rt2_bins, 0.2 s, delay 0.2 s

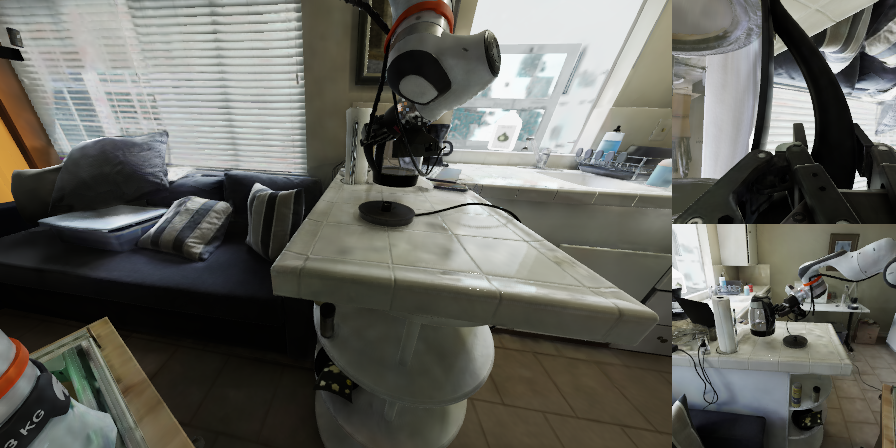R 737 -7 182, 40 80 -44, -89 45 1, 34. Camera 116 -319 228, 75 51 -43, 57 -82 3

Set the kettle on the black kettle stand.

0 118 127 128 130 127 99 254
